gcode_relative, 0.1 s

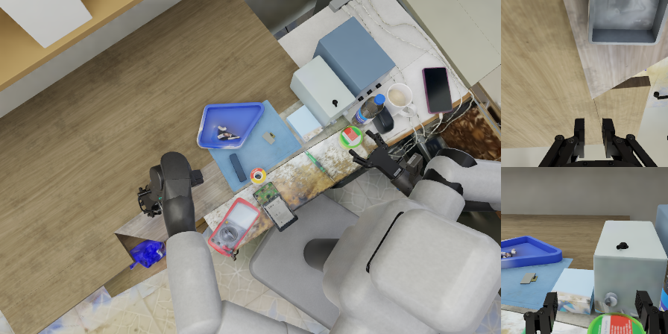R 154 -303 101, 99 -17 2, -17 -99 -1, 72. L 577 198 103, 25 43 -87, -86 51 0, 17. Camera 288 112 1173, 9 -16 -98, -84 -54 1

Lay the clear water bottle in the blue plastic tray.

T1 G91 G1 X-6.9 Y-13.7 Z-4.5 A0.1 B0.2 C-1.9 S72.4
T2 G91 G1 X1.0 Y2.1 Z0.9 A0.0 B0.0 C0.0 S16.6
